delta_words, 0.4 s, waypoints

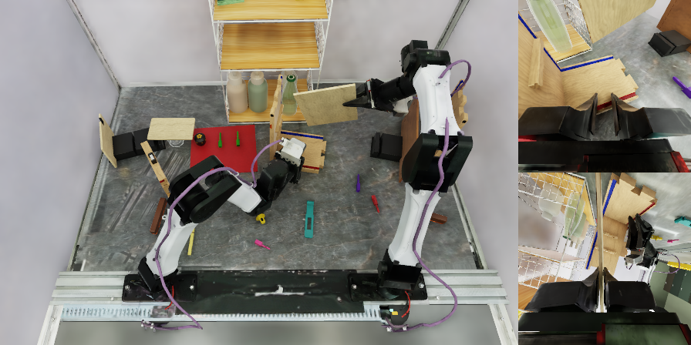R 229 729 639, -64 74 21, 3 29 -96, 6. L 100 919 574, 52 19 83, 85 -2 -52, 26. Camera 955, -2 87 50, 100 3 0

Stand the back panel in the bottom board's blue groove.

R left 20 down 31 away 20 tipnear 13 cw 8 tipleft 15 close 6 L left 4 down 10 near 2 tipnear 1 tipleft 1 open 1
